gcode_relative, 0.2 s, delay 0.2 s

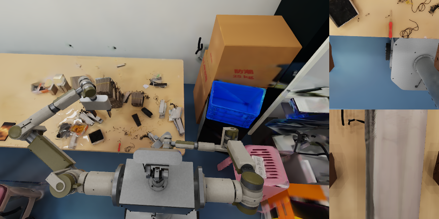R 410 58 20, 25 28 -92, 76 -65 1, 84. L 420 381 388, 0 -1 -100, 4 -100 1, 84. Camera -155 -31 1320, 56 3 -83, 5 -100 0

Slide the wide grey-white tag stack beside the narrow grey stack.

T1 G91 G1 X-1.2 Y-0.7 Z11.9 A0.1 B0.0 C-1.6 S83.9
